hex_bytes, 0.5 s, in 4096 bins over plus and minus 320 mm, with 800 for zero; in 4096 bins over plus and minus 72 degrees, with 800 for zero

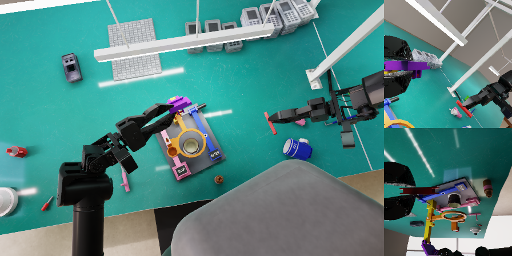R 275 711 230, -85 53 -5, -53 -85 -2, 13. L -61 611 229, 79 17 59, 31 72 -63, 16. Camera 861, 0 96 27, 100 0 0

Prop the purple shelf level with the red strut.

800800800800800800FFF7FF82F80482B7F78C1FFF
